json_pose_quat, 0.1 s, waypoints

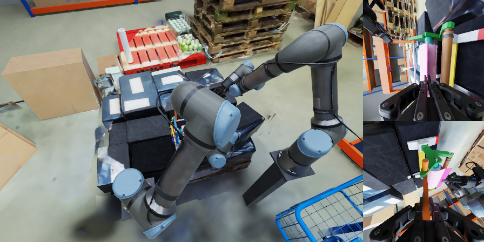R 496 -120 293, -26 76 -59, -92 1 40, 20. L 327 6 204, 88 -1 -48, -48 0 -88, 3. Camera -264 245 1146, 59 -12 -79, -22 -98 -1
{"right": {"position": [0.496, -0.120, 0.293], "rotation": [0.160, -0.564, 0.691, 0.422], "gripper": 0.020}, "left": {"position": [0.327, 0.006, 0.204], "rotation": [0.358, -0.608, 0.609, -0.362], "gripper": 0.003}}

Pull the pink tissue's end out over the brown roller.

{"right": {"rotation": [0.164, -0.566, 0.690, 0.421]}, "left": {"position": [0.311, 0.006, 0.203], "rotation": [0.364, -0.604, 0.609, -0.363], "gripper": 0.000}}
